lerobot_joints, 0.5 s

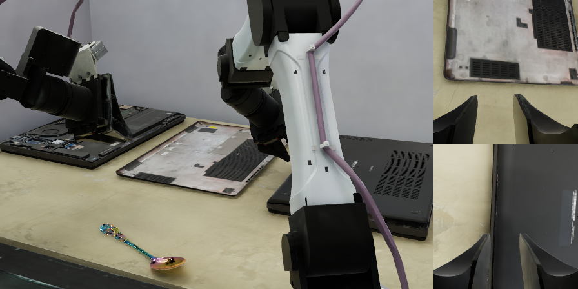R joints 36 126 90 -17 42 4, 474 -106 55, 74 -28 -61, 7 -87 49, 27. L joints -36 62 20 16 -25 -33, 288 158 109, 90 -15 -40, 0 -94 34, 32. Camera -503 -410 418, 85 40 -33, 43 -90 0
{"right_j1.pos": 35.7, "right_j2.pos": 126.3, "right_j3.pos": 89.7, "right_j4.pos": -16.6, "right_j5.pos": 41.5, "right_j6.pos": 3.6, "right_grip.pos": 31, "left_j1.pos": -36.2, "left_j2.pos": 61.6, "left_j3.pos": 20.0, "left_j4.pos": 16.0, "left_j5.pos": -24.8, "left_j6.pos": -33.1, "left_grip.pos": 36}

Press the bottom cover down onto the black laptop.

{"right_j1.pos": 24.5, "right_j2.pos": 123.6, "right_j3.pos": 100.1, "right_j4.pos": -38.2, "right_j5.pos": 17.7, "right_j6.pos": 5.9, "right_grip.pos": 14, "left_j1.pos": -18.0, "left_j2.pos": 71.1, "left_j3.pos": 29.8, "left_j4.pos": 16.6, "left_j5.pos": 2.4, "left_j6.pos": -40.0, "left_grip.pos": 46}
